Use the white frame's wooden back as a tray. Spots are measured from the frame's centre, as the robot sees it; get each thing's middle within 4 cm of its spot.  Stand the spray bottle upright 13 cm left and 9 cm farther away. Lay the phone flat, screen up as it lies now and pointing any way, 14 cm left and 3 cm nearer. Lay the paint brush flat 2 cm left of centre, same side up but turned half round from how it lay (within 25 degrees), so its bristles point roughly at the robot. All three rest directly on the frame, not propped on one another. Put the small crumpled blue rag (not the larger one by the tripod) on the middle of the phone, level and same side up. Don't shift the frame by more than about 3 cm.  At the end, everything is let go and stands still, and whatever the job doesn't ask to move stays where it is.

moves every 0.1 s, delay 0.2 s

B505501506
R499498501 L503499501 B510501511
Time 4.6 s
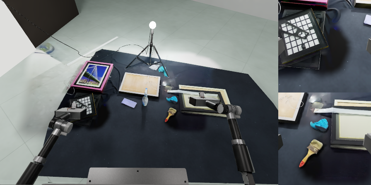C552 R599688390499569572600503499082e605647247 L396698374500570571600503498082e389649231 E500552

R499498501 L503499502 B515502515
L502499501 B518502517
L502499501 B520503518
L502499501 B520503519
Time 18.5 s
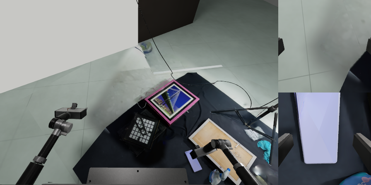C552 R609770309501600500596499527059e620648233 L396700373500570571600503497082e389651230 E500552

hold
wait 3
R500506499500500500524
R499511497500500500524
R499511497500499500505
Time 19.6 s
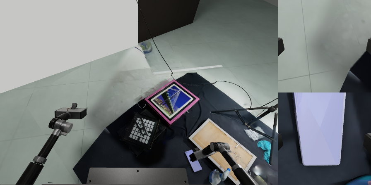C552 R609775306501600500596499528082e618649234 L396700373500570571600503497082e389651230 E500552

R499507498
R499506499
R499506499
R499504500
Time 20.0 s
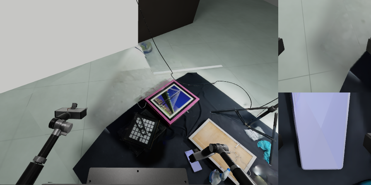C552 R608779306501600500596499528082e617649235 L396700373500570571600503497082e389651230 E500552

R499504499
R500504499
R500504499
R500504500
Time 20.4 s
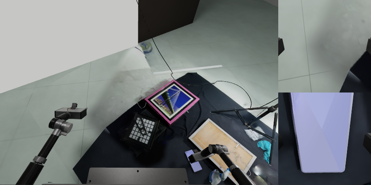C552 R608781305501600500596499528082e616649236 L396700373500570571600503497082e389651230 E500552

R499504500500499500500
R499503499
R500503499
R500504500
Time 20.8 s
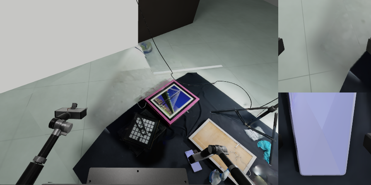C552 R608782305501600500596499529082e615649237 L396700373500570571600503497082e389651230 E500552

R499504500
R499503500
R499503499
R499504499
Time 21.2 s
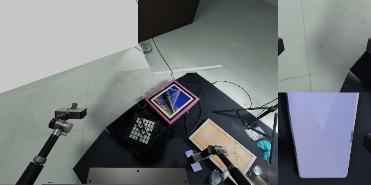C552 R608784305501600500596499529082e615649238 L396700373500570571600503497082e389651230 E500552

R500503500
hold
hold
hold
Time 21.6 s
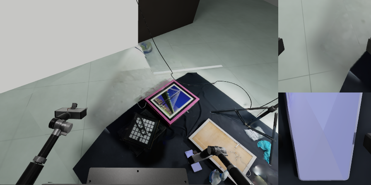C552 R608785304501600500596499529082e614649239 L396700373500570571600503497082e389651230 E500552

hold
R499502501
R499503502
R499503502
R500503502500499500500
R500503502
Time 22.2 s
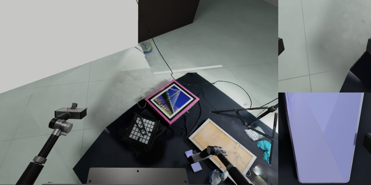C552 R608786305501600500596499529082e613649240 L396700373500570571600503497082e389651230 E500552

R499502502
R499502501
R500503500
R500504500
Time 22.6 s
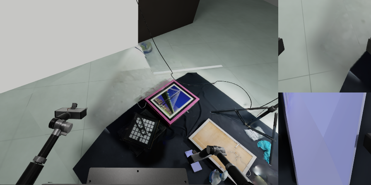C552 R608787305501600500595499530082e613649241 L396700373500570571600503497082e389651230 E500552

R500504500
R500504500
R499502500
R500502500
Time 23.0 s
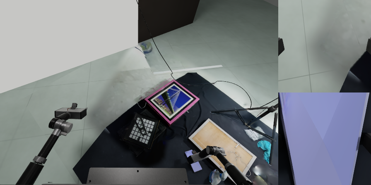C552 R608788305501600500595499530082e612649243 L396700373500570571600503497082e389651230 E500552

R500502500
hold
hold
hold
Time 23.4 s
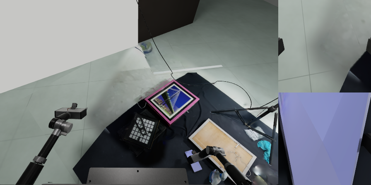C552 R608789305501600500595499530082e611649244 L396700373500570571600503497082e389651230 E500552

hold
R500501500500500500476
R500501500500500499476
R500485499500500499487
R499469500500500500487
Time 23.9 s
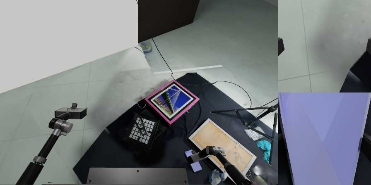C552 R608789306501600500595499530071e612649243 L396700373500570571600503497082e389651230 E500552

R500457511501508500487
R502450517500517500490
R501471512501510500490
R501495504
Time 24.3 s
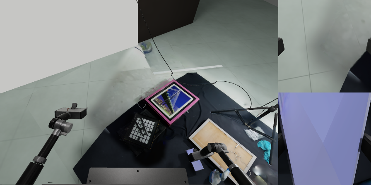C552 R607775307501600498598499521071e616649235 L396700373500570571600503497082e389651230 E500552

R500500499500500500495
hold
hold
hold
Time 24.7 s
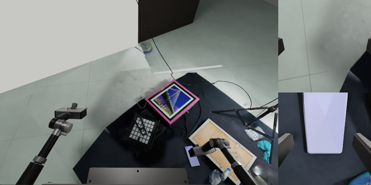C552 R607770311501600501599499516059e618649234 L396700373500570571600503497082e389651230 E500552

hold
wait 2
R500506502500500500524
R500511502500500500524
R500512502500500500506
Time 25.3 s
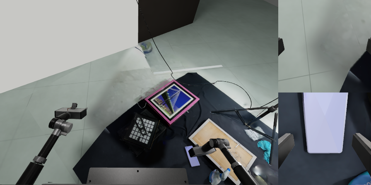C552 R607770311501600500599499516067e617649234 L396700373500570571600503497082e389651230 E500552

R500510503
R500509503
R500509502
R500508502
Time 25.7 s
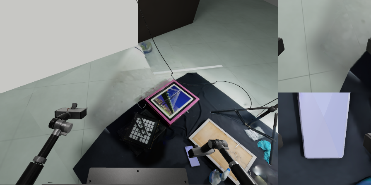C552 R608775311502600500599499516082e616649237 L396700373500570571600503497082e389651230 E500552

R499507502
R499507501
R500506501
R500505501
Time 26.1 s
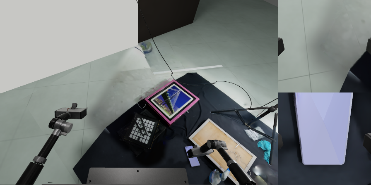C552 R608779311502600500599499516082e614649240 L396700373500570571600503497082e389651230 E500552

R500504502
R500504501
R500504501
R500504501
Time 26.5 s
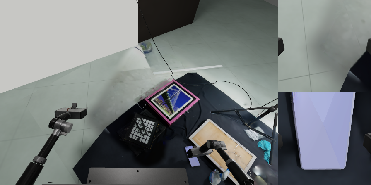C552 R608781312501600500599499516082e613649242 L396700373500570571600503497082e389651230 E500552

R500503501
R500503501
R500504501
R499504501
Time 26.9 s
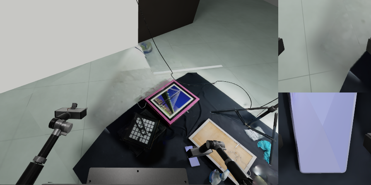C552 R608782312501600500599499516082e612649244 L396700373500570571600503497082e389651230 E500552

R500503501
R500503501
R500504501
R500504501
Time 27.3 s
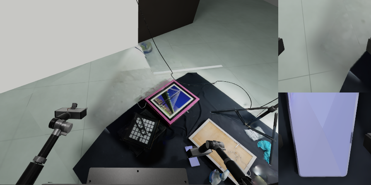C552 R608784312501600500599499516082e612649246 L396700373500570571600503497082e389651230 E500552

R500503501
hold
hold
hold
